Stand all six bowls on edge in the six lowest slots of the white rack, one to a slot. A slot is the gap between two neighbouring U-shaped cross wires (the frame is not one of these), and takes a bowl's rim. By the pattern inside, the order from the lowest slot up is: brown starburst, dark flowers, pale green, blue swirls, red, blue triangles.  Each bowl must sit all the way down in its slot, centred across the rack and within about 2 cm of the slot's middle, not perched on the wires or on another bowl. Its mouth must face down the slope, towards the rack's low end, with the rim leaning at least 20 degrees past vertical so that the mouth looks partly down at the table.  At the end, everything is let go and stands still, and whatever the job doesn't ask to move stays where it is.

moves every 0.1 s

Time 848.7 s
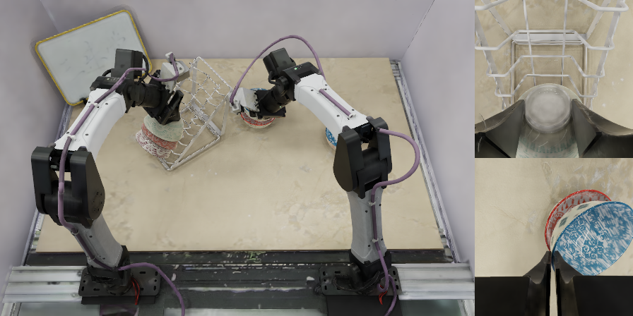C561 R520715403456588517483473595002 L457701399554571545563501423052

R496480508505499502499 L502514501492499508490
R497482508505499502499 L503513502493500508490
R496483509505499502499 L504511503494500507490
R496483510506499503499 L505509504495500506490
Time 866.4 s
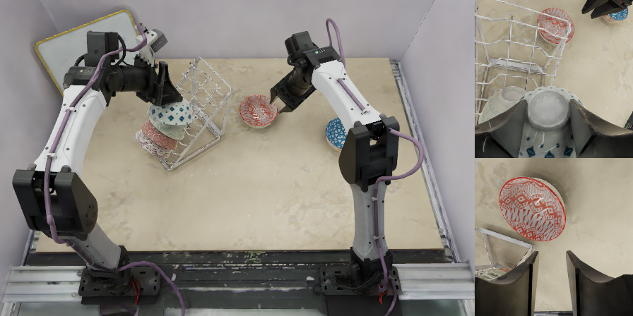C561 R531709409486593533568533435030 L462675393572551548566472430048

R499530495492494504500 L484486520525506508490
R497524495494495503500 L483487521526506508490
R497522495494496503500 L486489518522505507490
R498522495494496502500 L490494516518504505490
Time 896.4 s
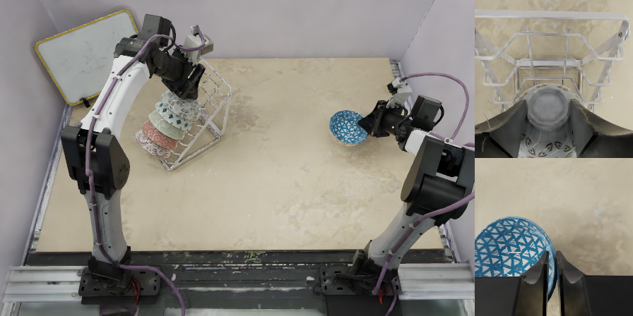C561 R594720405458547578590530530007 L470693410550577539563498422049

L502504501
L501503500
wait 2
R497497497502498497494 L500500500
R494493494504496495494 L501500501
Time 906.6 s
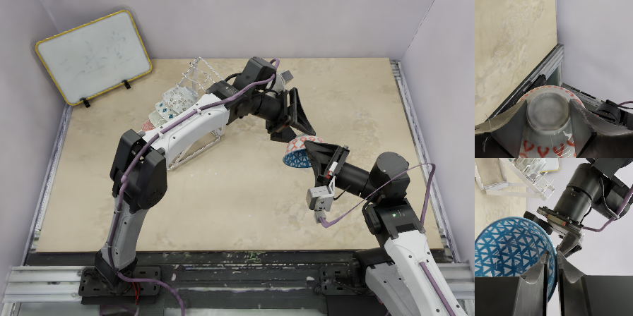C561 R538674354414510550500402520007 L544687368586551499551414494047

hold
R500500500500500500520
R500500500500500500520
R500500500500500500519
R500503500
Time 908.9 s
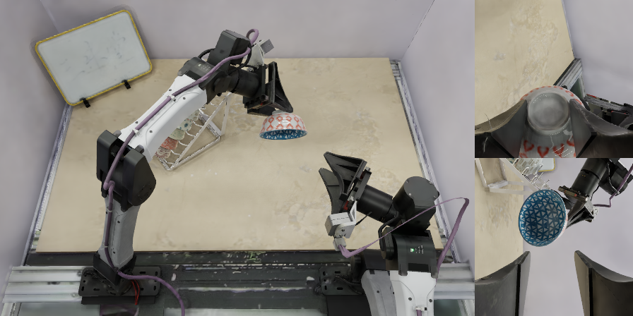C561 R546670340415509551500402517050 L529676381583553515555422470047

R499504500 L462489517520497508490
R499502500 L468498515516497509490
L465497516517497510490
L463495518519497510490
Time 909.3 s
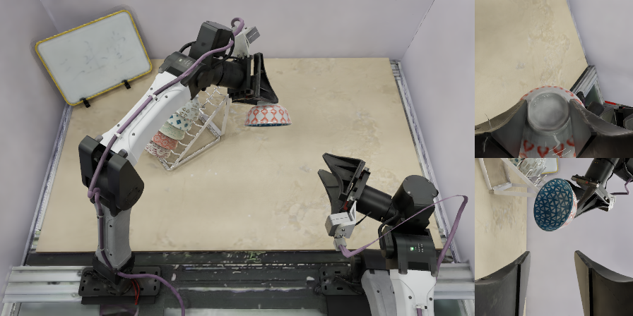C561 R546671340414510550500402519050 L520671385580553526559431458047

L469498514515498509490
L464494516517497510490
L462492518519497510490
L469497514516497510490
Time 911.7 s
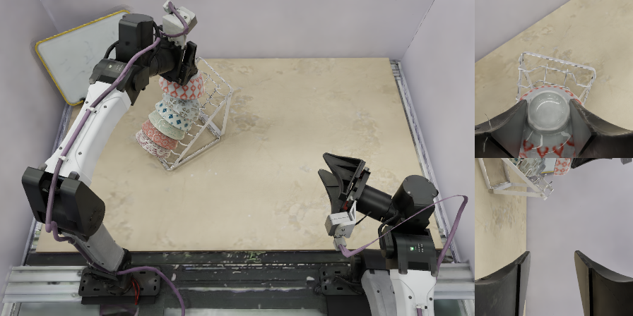C561 R546671340414510550500402519050 L471664406549547573581505442047

L492503513507496503490
L491502513507496503490
L491502513507496503490
L492501513506496502490
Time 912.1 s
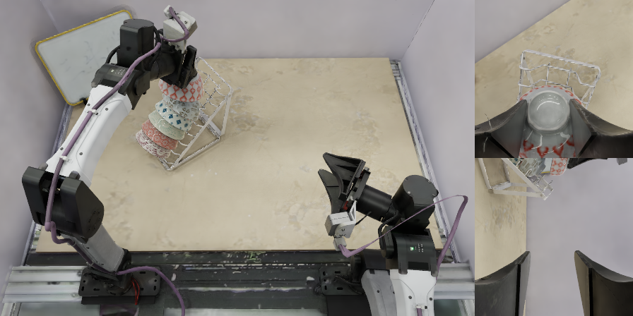C561 R546671340414510551500402519050 L470667407548546574581507442047

L493499512506496502490
L494496511505496502490
L494495511505496502490
L494496510505496502490
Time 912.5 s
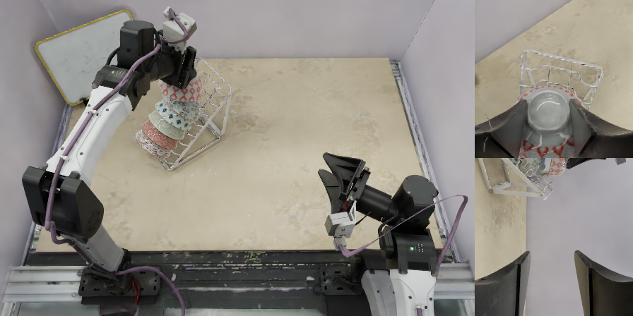C561 R546671340414510550500402519050 L470667407548546575582508443047

L494496510505497502490
L495496509504497502490
L496498506502498501490
L497500504
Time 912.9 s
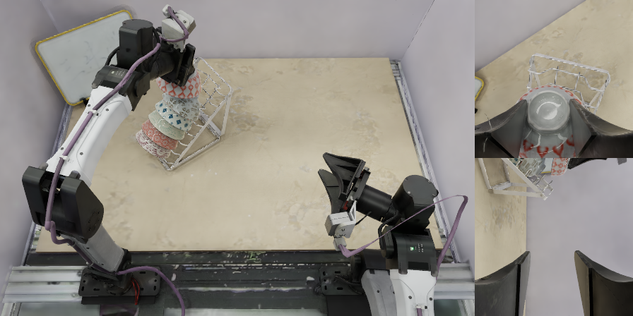C561 R546671340414510550500402519050 L469666409545544578583511445047

L499501502
hold
L501502501
L502502501
L502502501
L502501501
L501501501
L501501501
L502501501
L501501501
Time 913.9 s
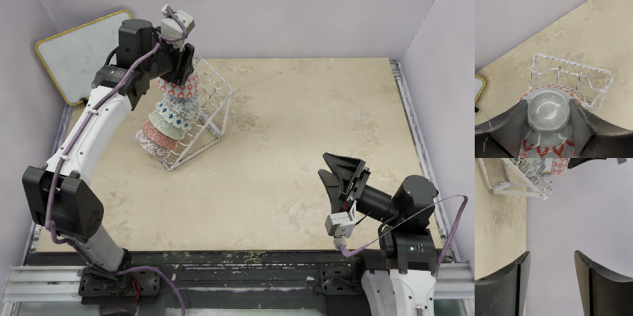C561 R546671340414510551500402519050 L468666410545544578583511446047

hold
hold
L501497499
L501497499
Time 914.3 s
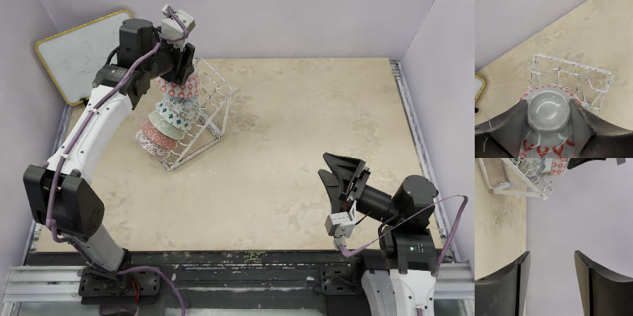C561 R546671340414510551500402519050 L468666410545544578583511446047

hold
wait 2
L501501498
L501500500506500498490
L502498502511500495490
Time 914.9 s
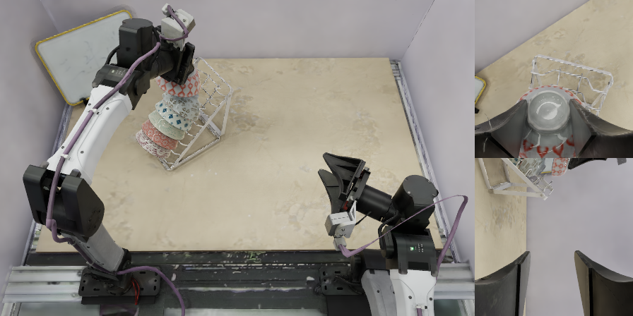C561 R546671340414510550500402519050 L468667411545542579583512446047

L502510500509500496490
L502517496506500497490
L502515496504499498490
L502514496503499499490
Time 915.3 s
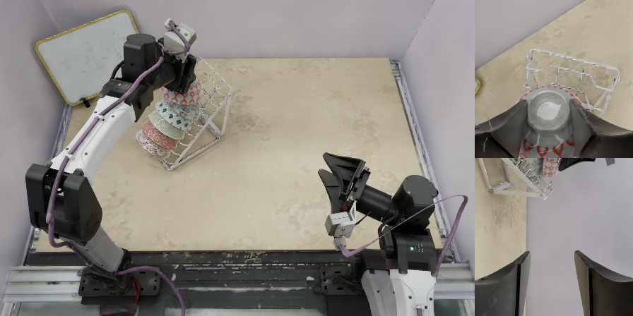C561 R546671340414510550500402519050 L469675410546541579583512446047

L501513496501499500490
L499514495499498501490
L500513496498498503490
L501513497497498504490
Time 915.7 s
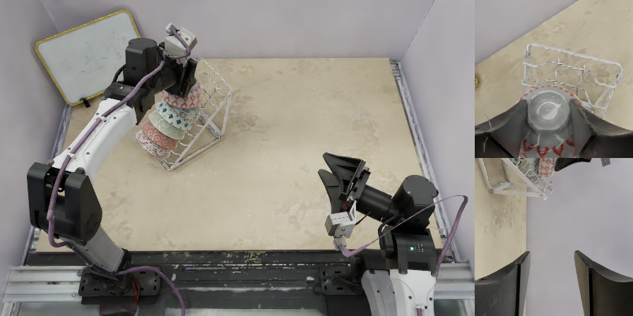C561 R546671340414510550500402519050 L468677410545542579583512446047

L502514497496499505490
L503515497495499506490
L503514499495499506490
L502511500496499507490
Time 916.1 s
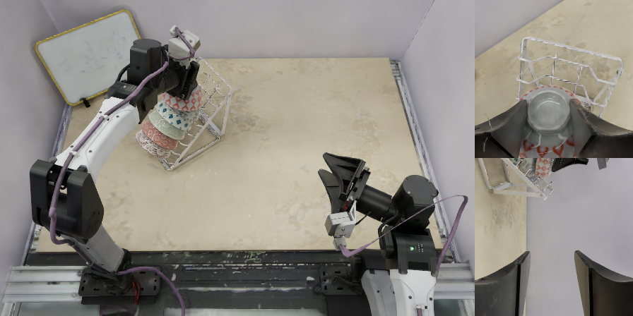C561 R546671340414510550500402519050 L469680410544547577583512446047

L502509501496499507490
L502508500496499507490
L502509500496499508490
L502511499496499508490
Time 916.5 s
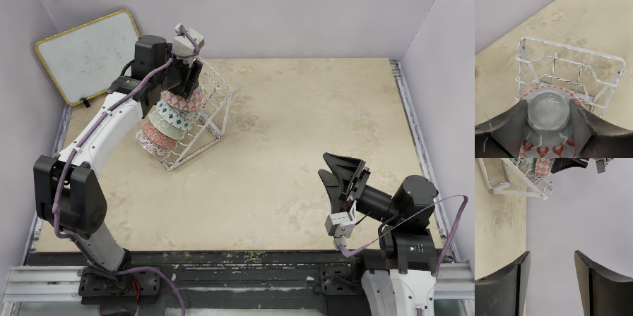C561 R546671340414510550500402519050 L470681410542550575583513445047

L502512499495499508490
L502512500495499509490
L502512500494499509490
L502512500494499509490
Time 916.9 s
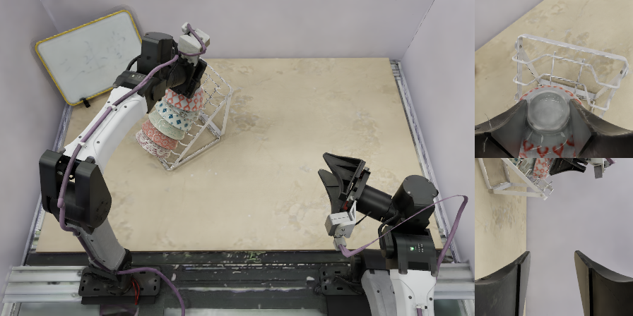C561 R546671340414510550500402519050 L471682411539555573582515445047

L501512499494499509490
L501513498494499509490
L501513497494499510490
L501513497494499510490
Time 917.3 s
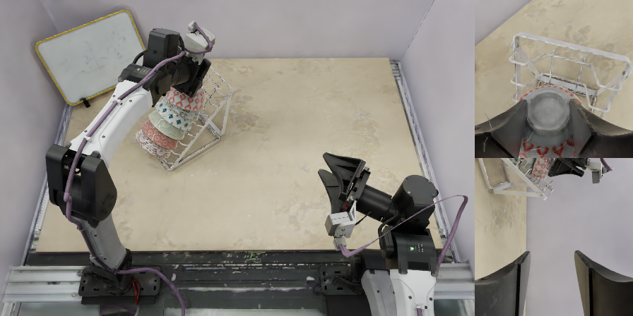C561 R546671340414510550500402519050 L472684412536561571581517444047

L501513497493499510490
L500514497493499511490
L500514497493499511490
L500515496492499511490
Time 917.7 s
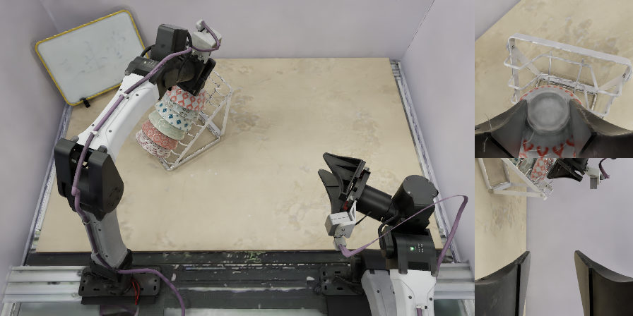C561 R546671340414510550500402519050 L474685413533566568580519443047

L499515495492500511490
L499516495491499512490
L500513496494500510490
L501511497495500508490
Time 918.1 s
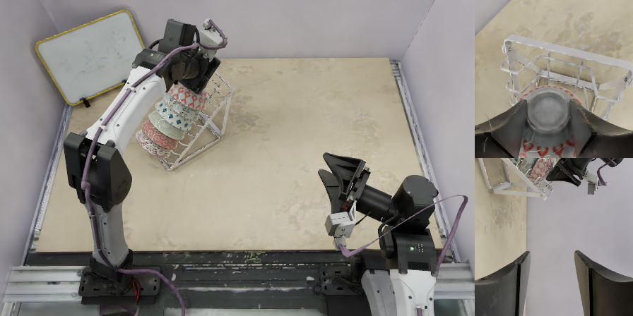C561 R546671340414510550500402519050 L475686414529570565579521442047

L501508498497500506490
L502506500498500505490
L504505501499500504490
L505504501499500504490
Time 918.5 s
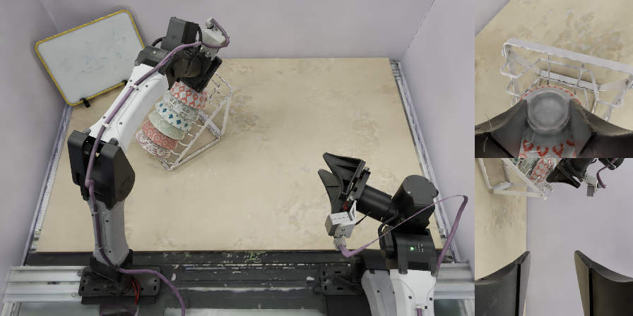C561 R546671340414510550500402519050 L475686415528571564578522442047

L504505500499500504490
L503504500500500503490
L502504500500500503490
L502504500
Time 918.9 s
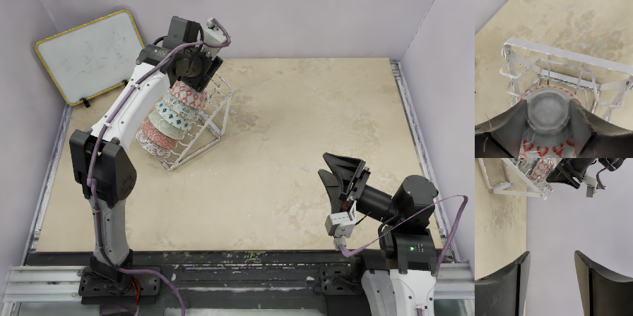C561 R546671340414510550500402519050 L475687415527572564578522442047

L502504500
L503504499
L502503500
L502503500
L502502500
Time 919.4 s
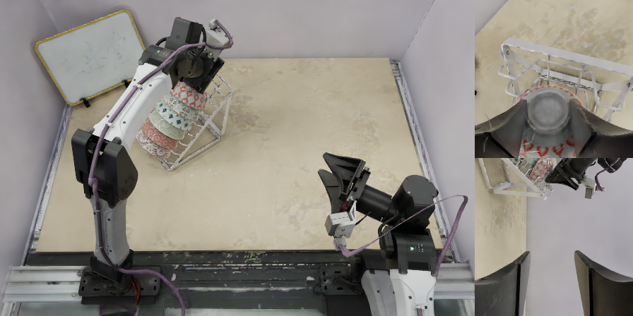C561 R546671340414510550500402519050 L476687415526572564578524442047

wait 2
L500498499
L500498499
L500498499
L500498499
L500498499
L500498499
hold
L500499500
L501500501
L501500500500500500514
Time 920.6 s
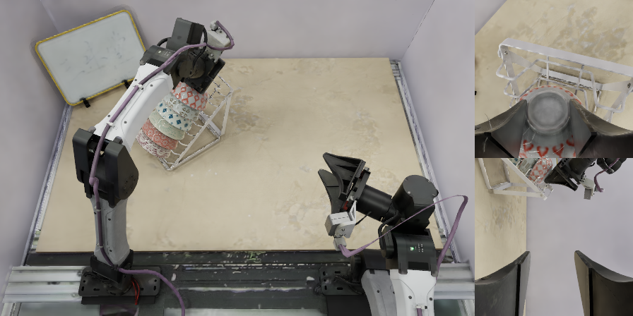C561 R546671340414510550500402519050 L476688415525573564577524442047

L501500500500500500513
L501500501500500500513
hold
L497505498
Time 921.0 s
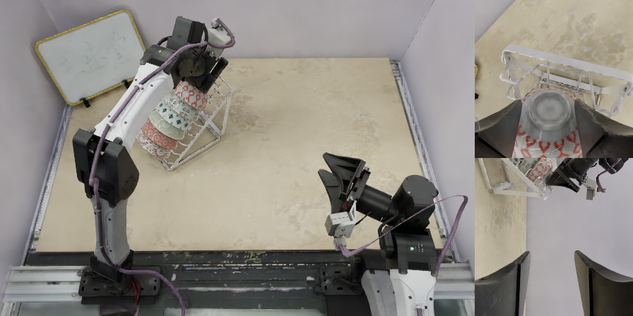C561 R546671340414510550500402519050 L477686416526571565577525442059

L497507497497500501500
L497507498497500501500
L497504496497500501500
L497500495
L496491490
L496482487
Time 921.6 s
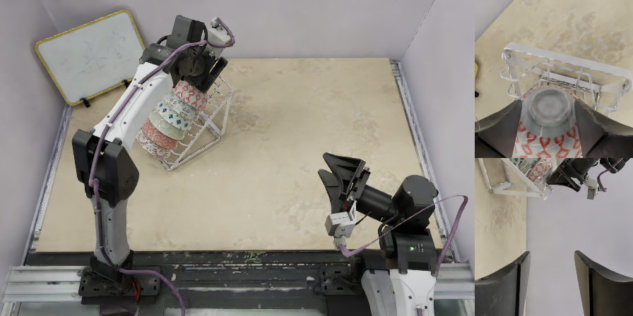C561 R546671340414510550500402519050 L477685415526572565577525442059

L493476480
L492470474
L492462470
L494452469
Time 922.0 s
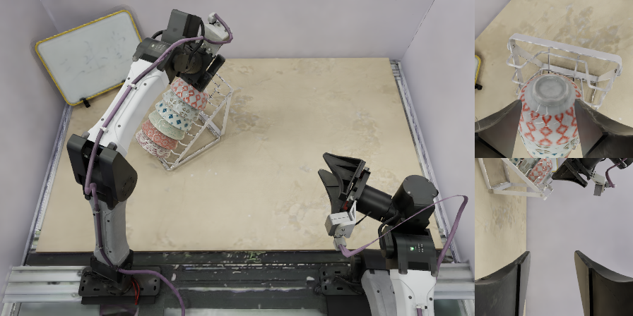C561 R546671340414510550500402519050 L475678411526573564577524441059

L496460476
L496477481
L494497485496499502500
L495505489496498502500
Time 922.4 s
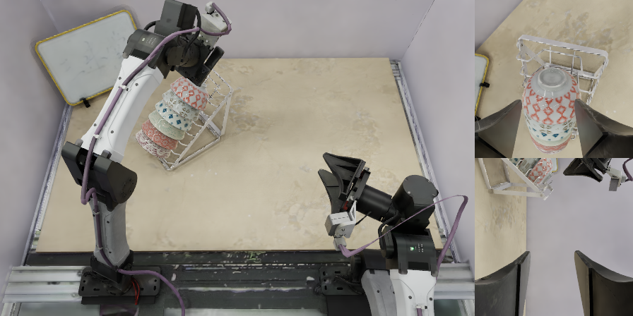C561 R546671340414510550500402519050 L475669407527571565576525441059

L496503492497498501500
L498500494
L498500496
L499498497
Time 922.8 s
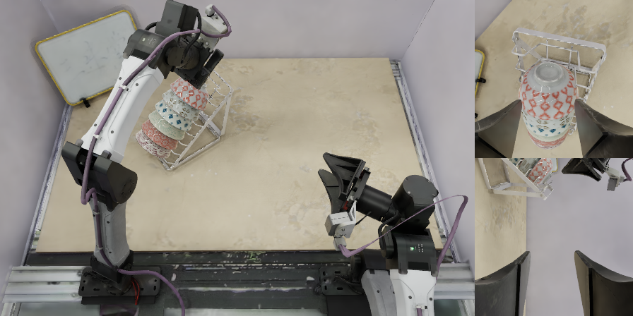C561 R546671340414510550500402519050 L475670406526573563577523440059

L499498499
hold
hold
L500502501
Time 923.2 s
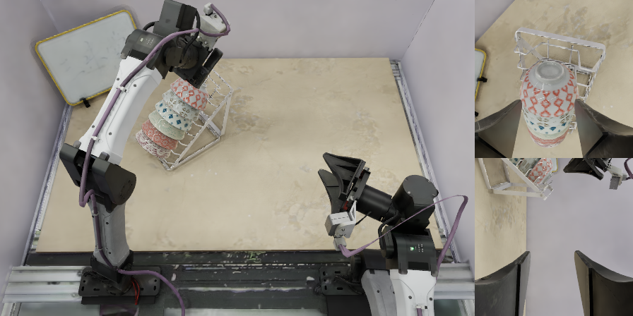C561 R546671340414510550500402519050 L474669405526573564577524441059

L501504501
L501503502
L501503502
L501500502
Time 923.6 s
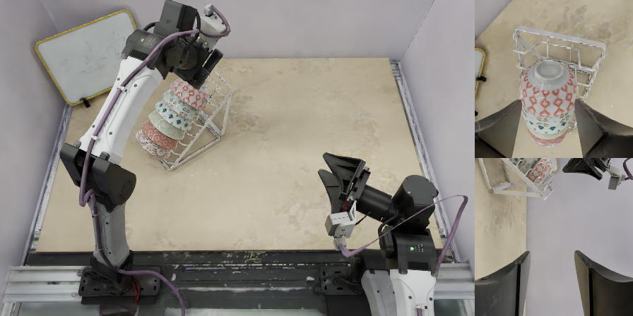C561 R546671340414510550500402519050 L474670405526573563577524441059

L501500502
L501500502
L501500502
L501500502
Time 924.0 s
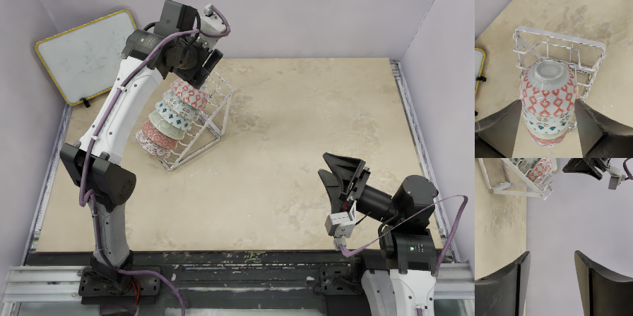C561 R546671340414510550500402519050 L474670405526573563577524441059

hold
hold
hold
hold
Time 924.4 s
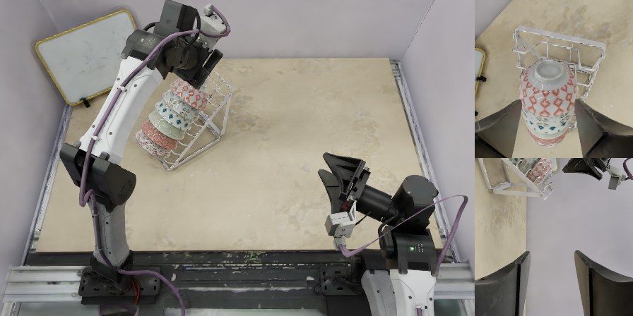C561 R546671340414510550500402519050 L474670405526573563577524441059

hold
hold
hold
hold
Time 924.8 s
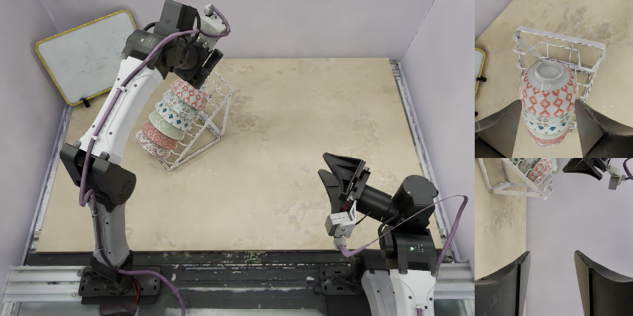C561 R546671340414510550500402519050 L474670405526573563577524441059

done
